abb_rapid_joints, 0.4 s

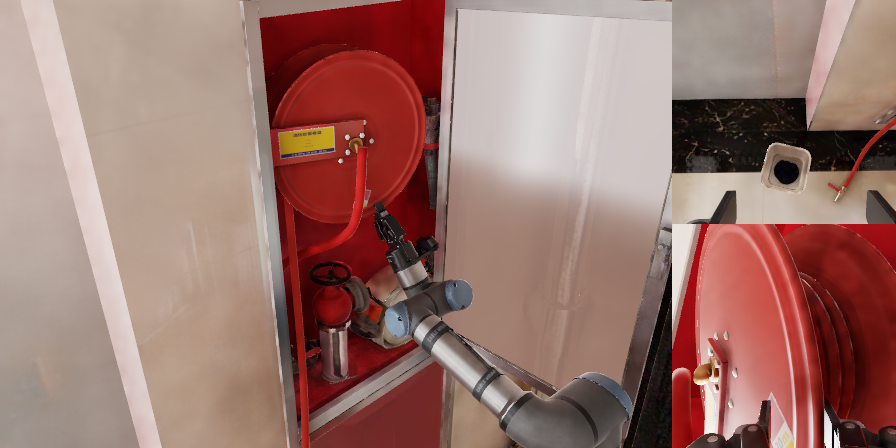R joints -94 -101 -69 -133 -98 -107, 682 -430 1461, 54 11 84, 81 -34 -48, 37. L joints -45 -52 -112 -87 71 43, 366 344 1039, 45 -1 -89, -2 -100 0, 87. Camera -286 477 2069, 70 -56 -44, -64 -77 -4
T_ROB_R: MoveAbsJ [-93.8,-100.5,-68.6,-133.0,-98.4,-107.1], vmax, fine, tool0;
T_ROB_R: g_MoveTo 36.6;
T_ROB_L: MoveAbsJ [-44.9,-52.3,-111.5,-86.7,71.0,42.6], vmax, fine, tool0;
T_ROB_L: g_MoveTo 87.4;

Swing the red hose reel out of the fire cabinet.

T_ROB_R: MoveAbsJ [-89.1,-90.1,-81.9,-127.1,-93.1,-123.3], vmax, fine, tool0;
T_ROB_R: g_MoveTo 36.0;
